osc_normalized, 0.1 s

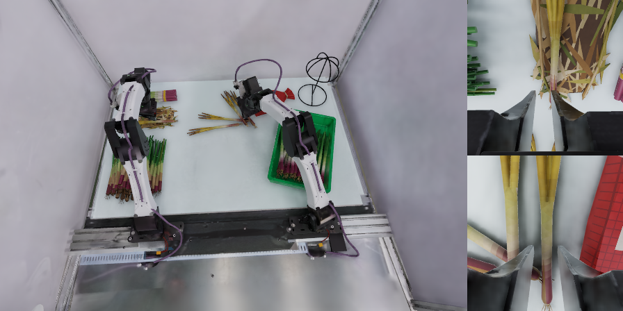R 536 -73 18, 49 26 -83, 48 -88 0, 29. L 490 352 87, 11 29 -95, 99 0 12, 19. Camera -169 13 963, 45 -1 -89, -5 -100 -1

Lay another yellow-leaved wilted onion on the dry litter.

[0.000, 0.000, 0.000, 0.000, 0.000, 0.000, 0.35, -0.006, -0.002, 0.013, -0.001, 0.006, -0.003, 0.55]
